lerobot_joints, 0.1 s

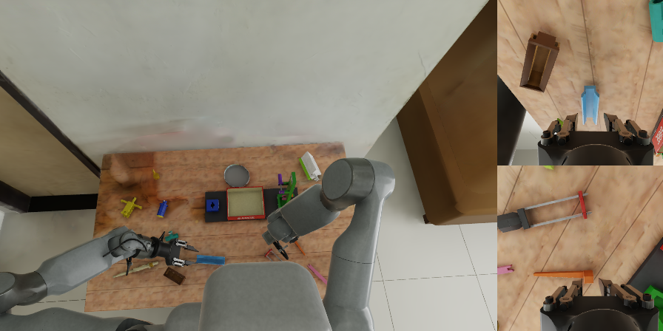R joints 57 79 -132 119 54 -32 -14, 354 -197 40, 14 -21 -97, 84 54 1, 27. L joints 139 15 -65 -112 145 9 -37, 270 166 73, -7 -68 -73, 100 -10 0, 42. Camera 48 -18 1272, 44 -2 -90, -4 -100 0
{"right_j1.pos": 57.3, "right_j2.pos": 78.9, "right_j3.pos": -131.7, "right_j4.pos": 119.2, "right_j5.pos": 54.1, "right_j6.pos": -32.2, "right_j7.pos": -14.2, "right_grip.pos": 31, "left_j1.pos": 139.4, "left_j2.pos": 15.1, "left_j3.pos": -64.9, "left_j4.pos": -111.7, "left_j5.pos": 144.8, "left_j6.pos": 8.9, "left_j7.pos": -37.4, "left_grip.pos": 47}

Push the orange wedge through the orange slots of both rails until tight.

{"right_j1.pos": 56.0, "right_j2.pos": 79.1, "right_j3.pos": -132.1, "right_j4.pos": 118.6, "right_j5.pos": 53.8, "right_j6.pos": -32.3, "right_j7.pos": -13.7, "right_grip.pos": 30, "left_j1.pos": 139.4, "left_j2.pos": 15.1, "left_j3.pos": -64.9, "left_j4.pos": -111.7, "left_j5.pos": 144.8, "left_j6.pos": 8.9, "left_j7.pos": -37.4, "left_grip.pos": 46}
